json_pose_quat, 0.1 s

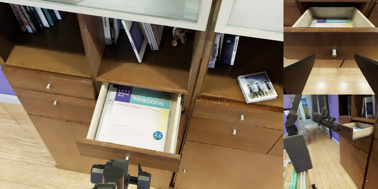R 397 37 -52, 84 1 -54, 2 -100 0, 86. Camera 11 -91 1059, 51 10 -85, 18 -98 0
{"arm": {"position": [0.397, 0.037, -0.052], "rotation": [0.002, -0.877, -0.008, -0.480], "gripper": 0.086}}

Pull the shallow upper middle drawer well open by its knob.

{"arm": {"position": [0.387, 0.035, -0.042], "rotation": [0.002, -0.877, -0.007, -0.480]}}
